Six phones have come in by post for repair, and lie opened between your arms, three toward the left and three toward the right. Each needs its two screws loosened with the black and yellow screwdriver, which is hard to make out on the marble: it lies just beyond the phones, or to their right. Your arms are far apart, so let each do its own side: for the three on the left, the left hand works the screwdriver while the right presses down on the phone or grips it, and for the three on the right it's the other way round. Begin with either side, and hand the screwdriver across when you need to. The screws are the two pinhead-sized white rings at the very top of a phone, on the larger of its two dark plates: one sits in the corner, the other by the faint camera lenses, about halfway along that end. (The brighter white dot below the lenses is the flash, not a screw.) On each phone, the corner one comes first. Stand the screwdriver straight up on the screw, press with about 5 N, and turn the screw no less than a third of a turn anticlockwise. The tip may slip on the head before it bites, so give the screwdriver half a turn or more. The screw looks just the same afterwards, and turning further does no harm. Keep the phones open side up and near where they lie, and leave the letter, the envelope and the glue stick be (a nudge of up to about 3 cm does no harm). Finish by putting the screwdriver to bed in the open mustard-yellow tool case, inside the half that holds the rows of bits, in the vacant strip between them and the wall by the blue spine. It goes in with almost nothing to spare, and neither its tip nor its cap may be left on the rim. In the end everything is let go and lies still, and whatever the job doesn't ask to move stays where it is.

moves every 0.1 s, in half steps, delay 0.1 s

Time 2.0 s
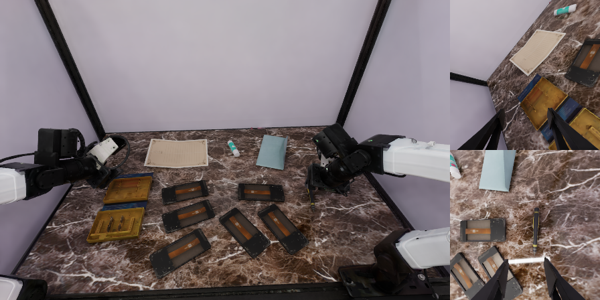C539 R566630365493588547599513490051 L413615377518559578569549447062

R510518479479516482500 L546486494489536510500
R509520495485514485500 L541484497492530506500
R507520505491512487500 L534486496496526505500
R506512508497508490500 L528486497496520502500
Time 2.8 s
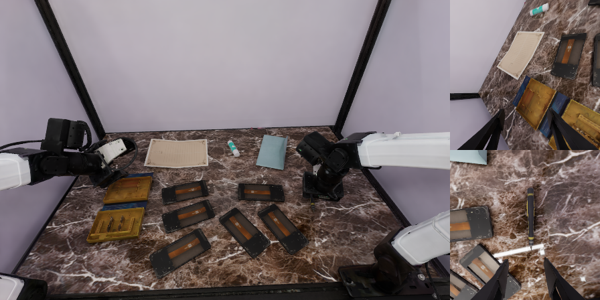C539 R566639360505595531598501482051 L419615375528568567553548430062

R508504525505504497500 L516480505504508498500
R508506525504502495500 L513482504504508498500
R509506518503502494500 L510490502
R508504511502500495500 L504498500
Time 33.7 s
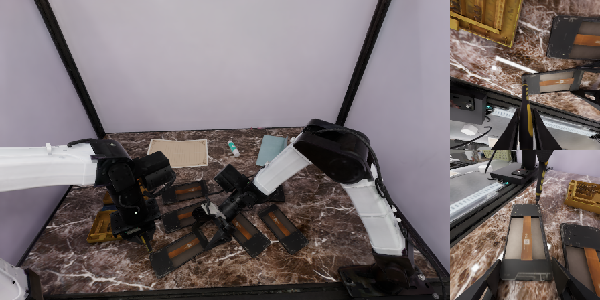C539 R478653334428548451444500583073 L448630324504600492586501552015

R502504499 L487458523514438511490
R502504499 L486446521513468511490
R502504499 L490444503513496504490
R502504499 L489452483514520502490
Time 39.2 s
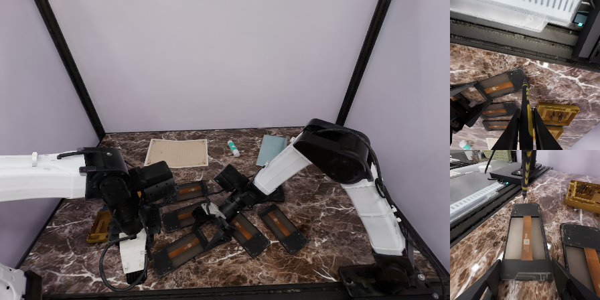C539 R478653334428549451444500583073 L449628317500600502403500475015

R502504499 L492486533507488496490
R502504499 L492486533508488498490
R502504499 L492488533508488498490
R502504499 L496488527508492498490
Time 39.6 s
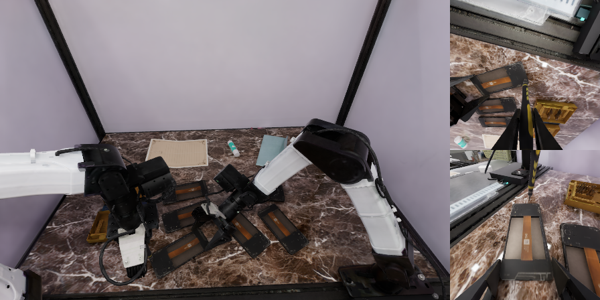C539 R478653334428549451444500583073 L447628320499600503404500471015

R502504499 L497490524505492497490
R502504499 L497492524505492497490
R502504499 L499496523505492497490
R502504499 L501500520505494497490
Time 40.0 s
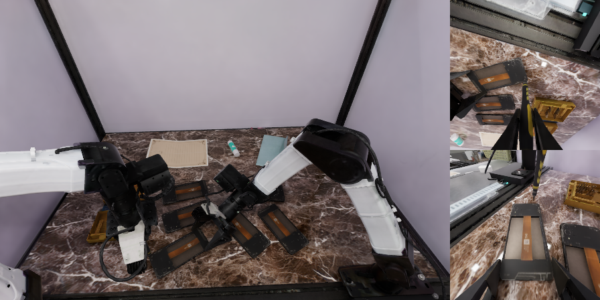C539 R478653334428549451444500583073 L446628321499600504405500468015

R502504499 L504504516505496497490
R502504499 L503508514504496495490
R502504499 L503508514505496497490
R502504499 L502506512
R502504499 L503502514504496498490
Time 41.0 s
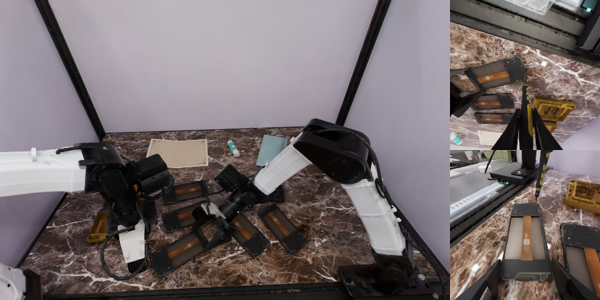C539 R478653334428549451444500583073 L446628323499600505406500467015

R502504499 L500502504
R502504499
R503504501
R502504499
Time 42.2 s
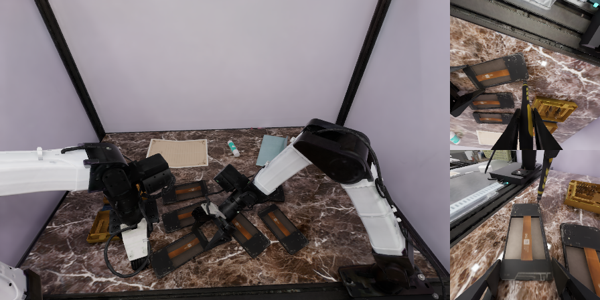C539 R478653334428549451444500583073 L446630324498600505406500466015

R502504499 L504504503
R502504499 L504502503
R502504499 L504504503498502501490
R502504499 L503506501
R502504499 L503506501497502504490
R502504499 L503506501
R502504499 L503506501
R502504499 L503506501
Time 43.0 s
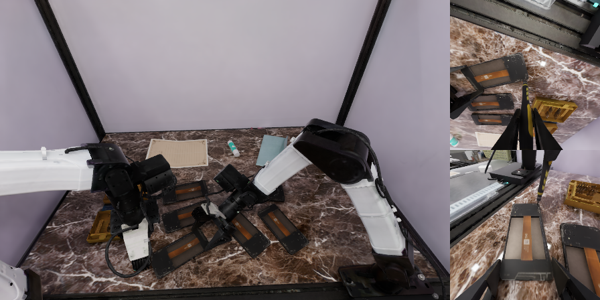C539 R478653334428549451444500583073 L446630324497600505406499466015

R502504499 L503506501
R502504499 L503506501
R502504499 L502506499
R502504499 L502506499
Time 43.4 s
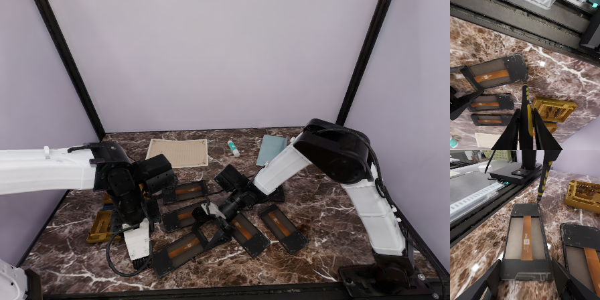C539 R478653334428549451444500583073 L446630324496600504406498466015

R502504499 L500506500
R502504499 L500506500
R502504499 L500506500
R502504499 L502506499
R502504499 L502506499
R502504499 L500506500
R502504499 L502508499
R502504499 L502512499
R502504499 L502512499
R502504499 L502514499
R503504496 L499514498499456498490
R503504496 L499514498501412497490
R504504498 L496514493498400501490
R502504499 L494514489496408502490
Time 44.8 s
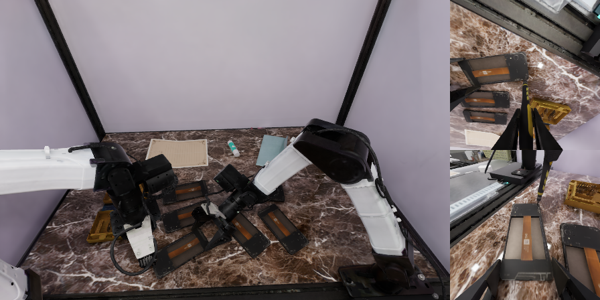C539 R478653334428549451444500583073 L446630324496600504414498449015

R502504499 L496514488496392502490
R502504499 L499514489498372501490
R502504499 L500514491500350500490
R502504499 L502514490502340499490
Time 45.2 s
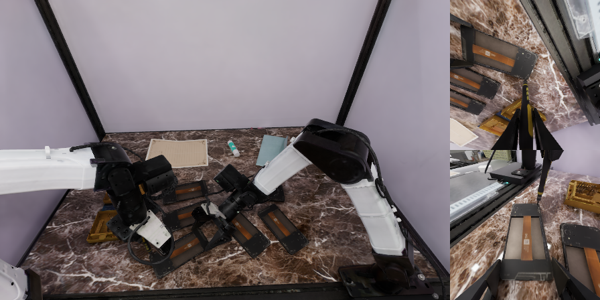C539 R478653334428549451444500583073 L445630323494600502450499414015

R504504498 L505514488499362498490
R502504499 L509514486495390498490
R502504499 L510514488497384499490
R501504497 L511514490500368500490
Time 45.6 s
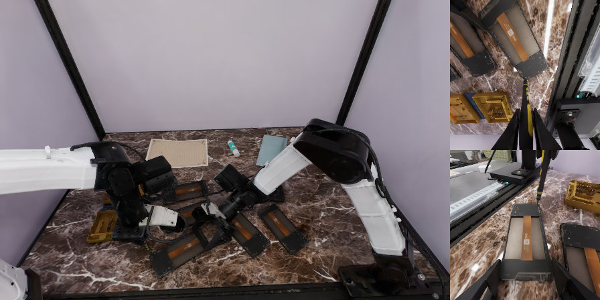C539 R478653334428549451444500583073 L446630322494600499510500400015

R502504499 L511514492501348502490
R502504499 L511514494504338503490
R502504499 L515514494502364499490
R502504499 L520514494500390496490
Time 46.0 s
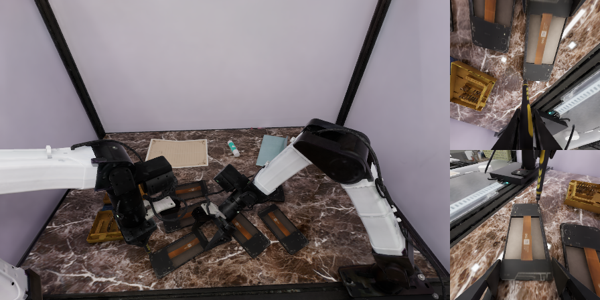C539 R478653334428549451444500583073 L446630322495600496569501428015

R502504499 L519514497501384497490
R504504498 L517514498502368499490
R502504499 L516514501503350501490
R504504498 L514514502502340504490
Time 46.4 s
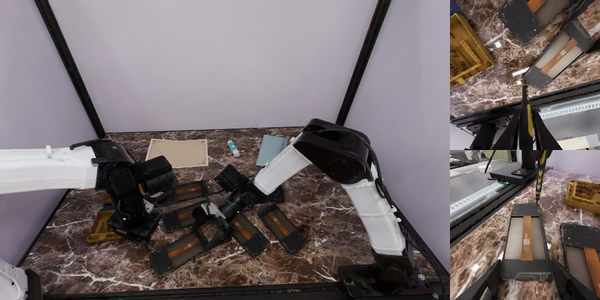C539 R478653334428549451444500583073 L447630322497600494597501476015

R503504496 L516514505503364501490
R501504497 L518514509504390495490
R503504496 L515514508504386498490
R502504499 L514514509503370501490
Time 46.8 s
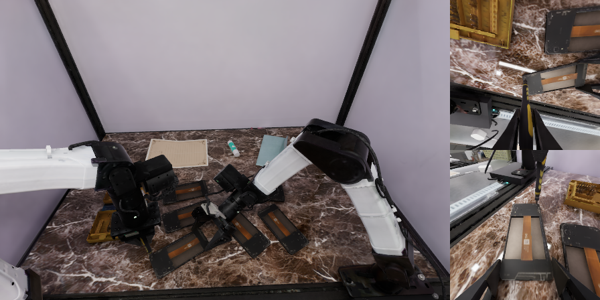C539 R478653334428549451444500583073 L448630322500600494592502538015

R502504499 L513492507504396498490
R502504499 L510472506504430495490
R502504499 L508458503504464495490
R502504499 L506446503504482498490
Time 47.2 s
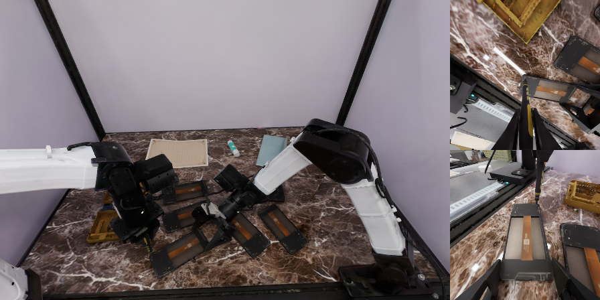C539 R478653334428549451444500583073 L449630323502600495567502574015

R502504499 L509444495509506495490
R502504499 L505450484513526495490
R502504499 L500466473514540497490
R502504499 L500470470517550498490
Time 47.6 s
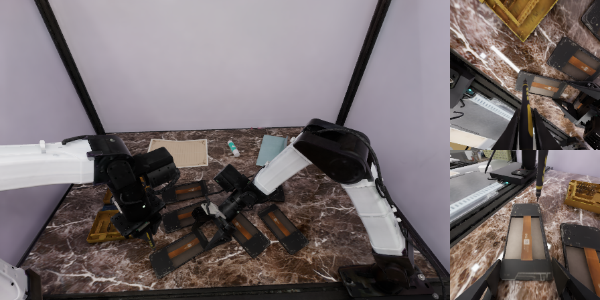C539 R478653334428549451444500583073 L451626323504600498567499574015

R502504499 L497478472518554500490
R502504499 L494488471517558502490
R502504499 L492500480513558507490
R501504497 L493506490506556508490
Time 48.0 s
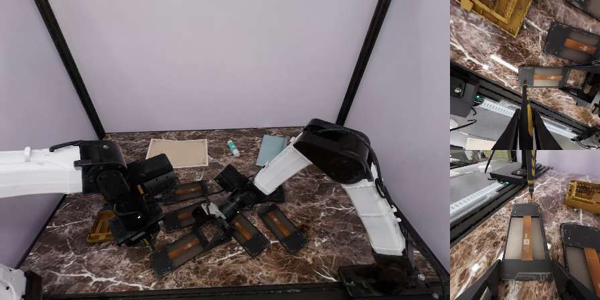C539 R478653334428549451444500583073 L452624319503600502583496556015

R504504498 L492502497505544506490
R502504499 L493502499505578506490
R502504499 L495502498506614508490
R503504496 L495500498506646508490
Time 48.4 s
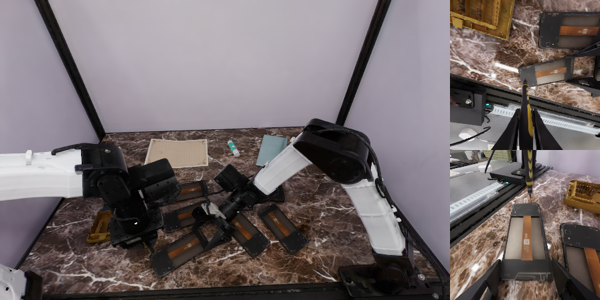C539 R478653334428549451444500583073 L452625318501600503595498532015

R503504496 L496500500506664508490
R502504499 L496500497506674508490
R502504499 L496500497506678508490
R502504499 L497500499506682508490
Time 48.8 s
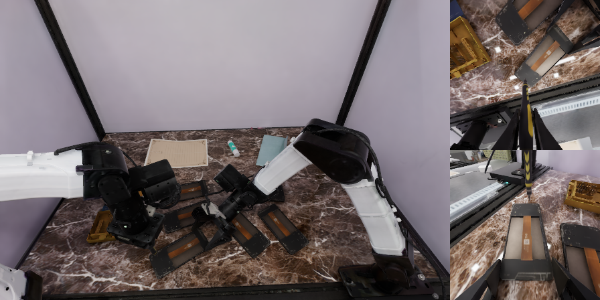C539 R478653334428549451444500583073 L452625317500600503596500472015

R502504499 L500500500506682508490
R502504499 L500500500506684508490
R502504499 L502500499505684506490
R502504499 L501500497505684506490
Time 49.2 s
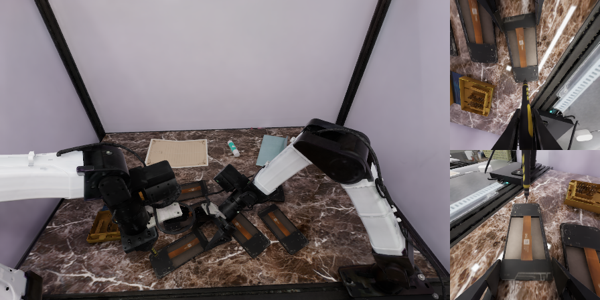C539 R478653334428549451444500583073 L452626317499600503536503407015

R501504497 L501500497505684506490
R503504496 L501498497505684506490
R503504496 L504498498504684507490
R502504499 L505496497503684505490
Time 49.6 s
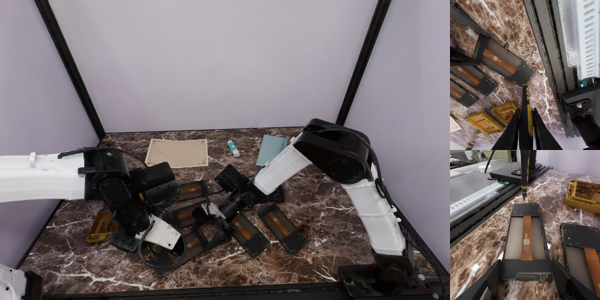C539 R478653334428549451444500583073 L451627316498600504465503406015

R502504499 L504498495503684505490
R502504499 L504502495502636504490
R502504499 L503508496503588501490
R502504499 L502510495502548499490
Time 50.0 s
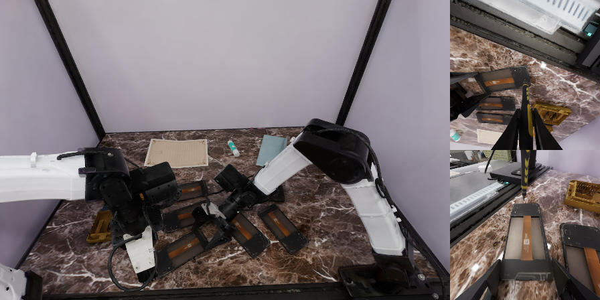C539 R478653334428549451444500583073 L450627317499600505407501464015

R502504499 L499510494502526499490
R502504499 L502504495502516499490
R502504499 L502500495501510497490
R502504499 L502498495501508497490
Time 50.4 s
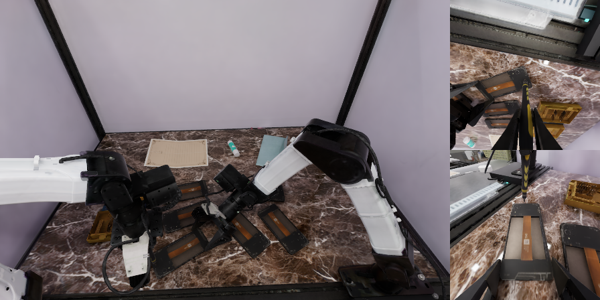C539 R478653334428549451444500583073 L450629317499600506403501476015

R502504499 L502498495502508499490
R502504499 L499498494500506500490
R502504499 L499498494
R502504499 L499498494
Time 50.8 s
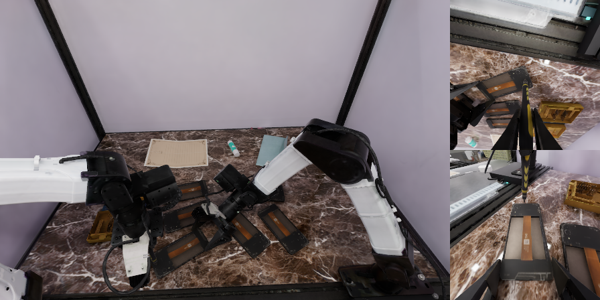C539 R478653334428549451444500583073 L451629317500600506403501478015

R504504498 L499498494
R501504497 L500498496
R503504496 L499496498
R501504497
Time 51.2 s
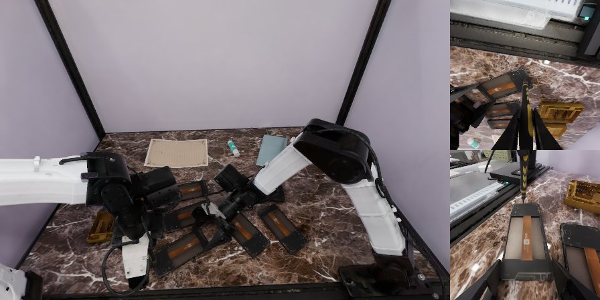C539 R478653334428549451444500583073 L451629316500600506402501479015

R502504499
R502504499
R502504499
R502504499
R502504499
R502504499
R502504499
R502504499
R501504497
R503504496
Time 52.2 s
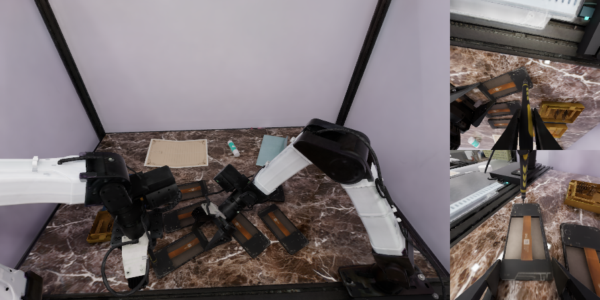C539 R478653334428549451444500583073 L451629316500600506402501480015

R502504499
R502504499 L502500499
R502504499 L501500497
R501504497 L503502496
R502504499 L502502495
R502504499 L502504495
R502504499 L502506495498500501490
R502504499 L500508496
R502504499 L500510496497500504490
R502504499 L499512494
R501504497 L497512495
R503504496 L497514495497498506490
R501504497 L497516495497498506490
R502504499 L497516495497498506490
R502504499 L498516496497500506490
R502504499 L500516496497500506490
R501504497 L500516496497500506490
R501504497 L500512496
R502504499 L499506498
L499504498
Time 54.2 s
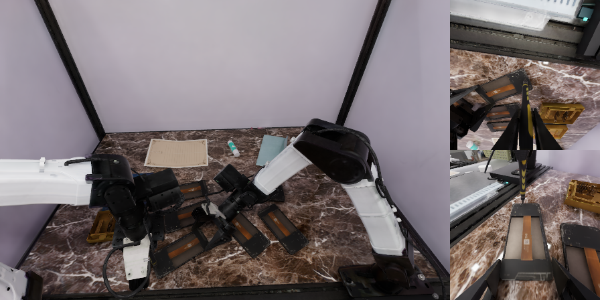C539 R478653334428549451444500583073 L451630316498600505402499480015

R502504499 L499504498
R501502497 L499504498
R501504497 L499504498
R502504499 L499504498
R502504499 L499504498
R502504499 L499504498
R503504496 L499504498
R501504497
R502504499
R502504499 L497508499
R502504499 L499512498
R501504497 L497514499
R501504497 L496516497
R502504499 L495516496500454500490
R502504499 L494516497499410498490
R502504499 L492516493498400501490
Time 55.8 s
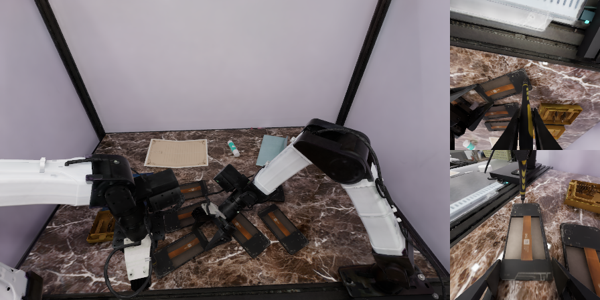C539 R478653334428549451444500583073 L451630316498600505404499472015

R503504496 L487516489495408503490
R501504497 L490516489496394502490
R501504497 L492516489498374501490
R502504499 L492516489500352500490
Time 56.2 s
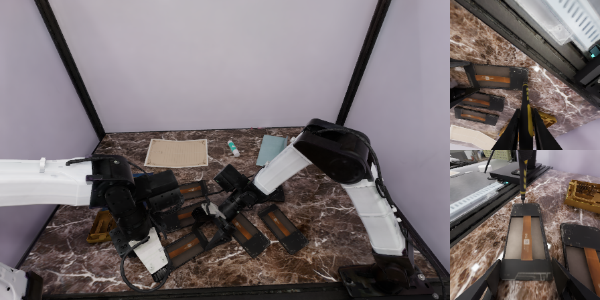C539 R478653334428549451444500583073 L450630315496600505427500431015

R502504499 L494516489500342500490
R502504499 L497516486497364499490
R501504497 L501516484493390499490
R502504499 L502514486495384498490
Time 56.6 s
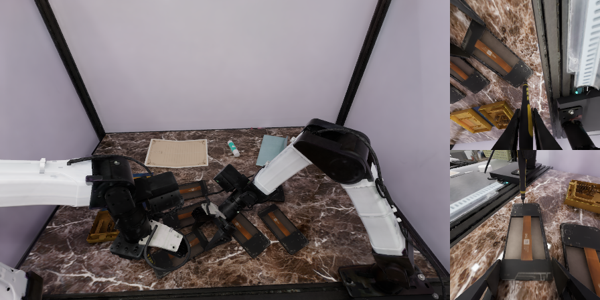C539 R478653334428549451444500583073 L450630314494600503485502401015

R502504499 L502516487496368500490
R502504499 L503516489497350499490
R503504496 L504514491500340500490
R503504496 L509514491497364499490
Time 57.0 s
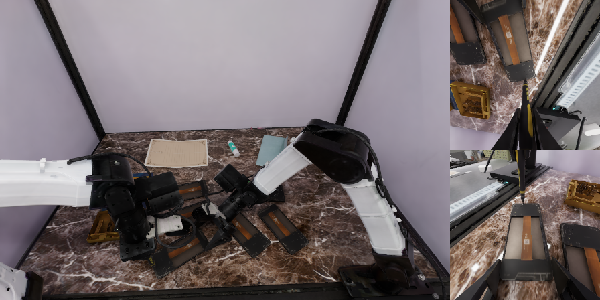C539 R478653334428549451444500583073 L451630313495600500543502410015

R501504497 L513514491495390496490
R502504499 L511514492496386497490
R502504499 L512516494497370499490
R502504499 L511514494498350501490
